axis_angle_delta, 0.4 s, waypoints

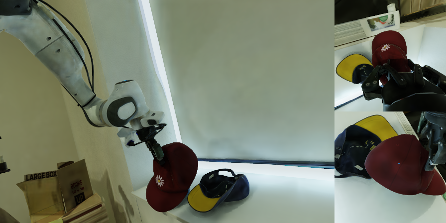R 617 92 174, 34 15 -93, 48 82 31, 64. Camera 45 -457 344, 79 61 2, 59 -76 -25

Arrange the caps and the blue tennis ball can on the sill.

position: 0.0 -0.1 0.0; gripper: 2.4
